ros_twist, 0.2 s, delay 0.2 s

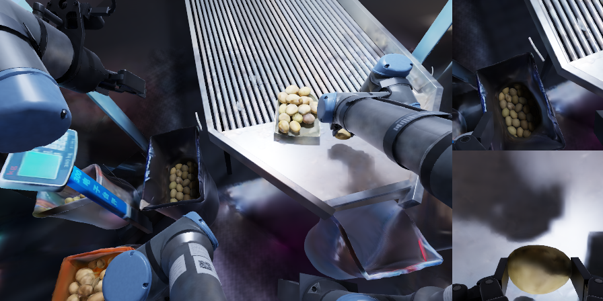R 568 -316 67, 0 0 -100, -5 100 0, 57. L 370 306 418, 46 -2 -89, -1 -100 2, 87. Camera 67 -1 755, 47 14 -87, 16 -98 -7

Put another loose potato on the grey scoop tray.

right_twist: {linear: {x: -0.005, y: -0.004, z: -0.005}, angular: {x: 0.00, y: 0.03, z: -0.01}}
right_gripper: {position: 0.017}
left_twist: {linear: {x: 0.000, y: 0.000, z: 0.000}, angular: {x: 0.00, y: 0.00, z: 0.00}}
left_gripper: {position: 0.088}
